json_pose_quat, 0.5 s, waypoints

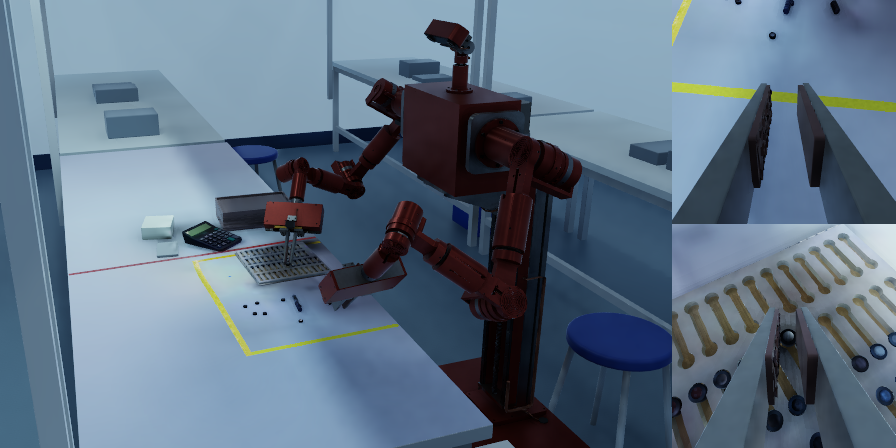R 409 -185 27, 34 63 -70, 88 -47 1, 9. L 431 296 117, 10 -70 -71, -99 -14 0, 15. Camera 944 1676 839, -32 -88 -34, -94 34 0
{"right": {"position": [0.409, -0.185, 0.027], "rotation": [0.197, -0.791, -0.474, -0.334], "gripper": 0.009}, "left": {"position": [0.431, 0.296, 0.117], "rotation": [0.249, 0.698, -0.606, 0.290], "gripper": 0.015}}

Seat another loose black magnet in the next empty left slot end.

{"right": {"position": [0.407, -0.184, 0.023], "rotation": [0.196, -0.792, -0.474, -0.332], "gripper": 0.002}, "left": {"position": [0.431, 0.295, 0.116], "rotation": [0.249, 0.698, -0.605, 0.291]}}
